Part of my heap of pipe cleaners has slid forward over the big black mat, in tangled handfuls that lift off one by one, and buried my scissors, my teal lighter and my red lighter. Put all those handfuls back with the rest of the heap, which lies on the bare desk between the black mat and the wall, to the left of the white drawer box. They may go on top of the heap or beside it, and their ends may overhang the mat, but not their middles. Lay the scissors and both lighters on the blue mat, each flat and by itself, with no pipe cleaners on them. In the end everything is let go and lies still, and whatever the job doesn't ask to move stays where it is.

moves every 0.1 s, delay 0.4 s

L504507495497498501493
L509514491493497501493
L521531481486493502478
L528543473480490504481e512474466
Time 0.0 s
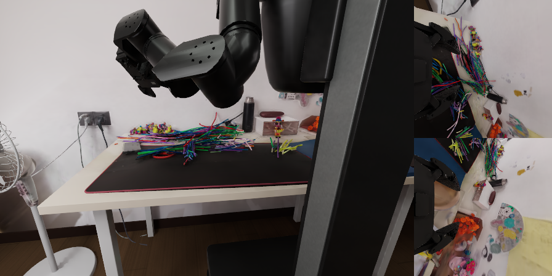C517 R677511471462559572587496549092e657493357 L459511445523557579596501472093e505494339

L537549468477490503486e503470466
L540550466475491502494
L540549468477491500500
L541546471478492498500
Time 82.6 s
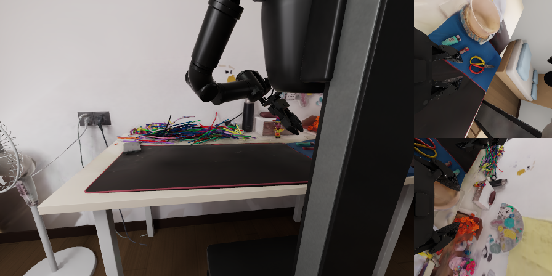C517 R677511471462559572587496549092e657493357 L600547434552570450427505432043e497498414

hold
hold
hold
hold
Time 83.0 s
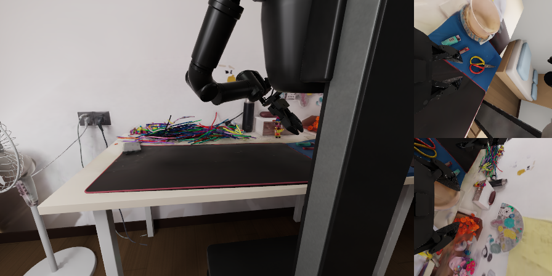C517 R677511471462559572587496549092e657493357 L600547434552570450427505432043e497498414

done
